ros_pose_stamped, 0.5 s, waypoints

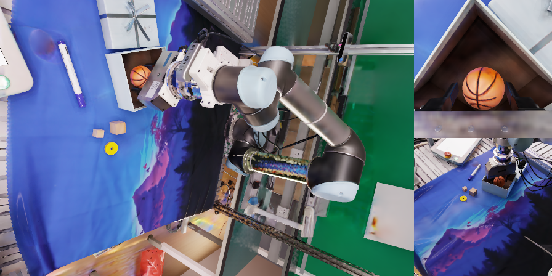R 588 -119 35, 0 0 -100, -41 -91 1, 72. Camera 991 -52 579, -81 11 -58, -59 -17 79
pose: {position: {x: 0.5878, y: -0.1186, z: 0.0346}, orientation: {x: 0.977, y: -0.211, z: -0.002, w: 0.003}}
gripper: {position: 0.0725}

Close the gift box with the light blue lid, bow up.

pose: {position: {x: 0.5943, y: -0.1349, z: 0.1190}, orientation: {x: 0.977, y: -0.211, z: 0.001, w: 0.002}}
gripper: {position: 0.0732}
